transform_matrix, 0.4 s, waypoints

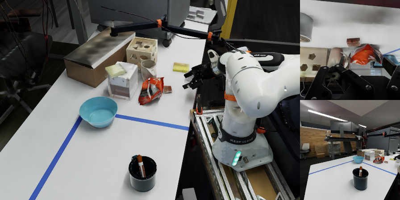R 458 80 82, 23 79 -57, -96 28 0, 88. Camera -671 390 987, 74 -9 -66, -12 -99 0
matrix: -0.161 -0.959 0.234 0.458 -0.550 0.283 0.786 0.080 -0.820 -0.002 -0.573 0.082; gripper: 0.088

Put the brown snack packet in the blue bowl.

matrix: -0.144 -0.971 0.194 0.478 -0.569 0.241 0.786 0.092 -0.810 0.003 -0.587 0.062
